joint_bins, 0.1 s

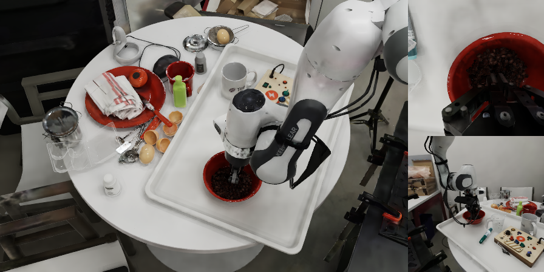R joints 16 45 -3 -122 5 169 -5, 536 117 47, 3 1 -100, -23 97 0, 6. Camera 321 713 1148, 26 -51 -82, -89 -45 -1

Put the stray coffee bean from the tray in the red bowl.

128 128 128 128 129 127 128 0
